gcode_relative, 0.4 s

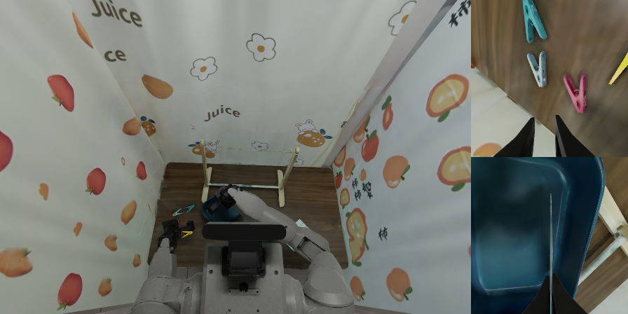R 437 94 115, 17 19 -97, 71 66 25, 2. L 317 336 93, 56 15 -82, -79 -22 -58, 18. Camera 45 13 1304, 47 2 -88, 2 -100 -1

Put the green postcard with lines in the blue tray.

T1 G91 G1 X-5.3 Y9.1 Z-7.1 A0.0 B0.0 C0.0 S0.0
T2 G91 G1 X0.0 Y0.0 Z0.0 A0.0 B0.0 C0.0 S19.1
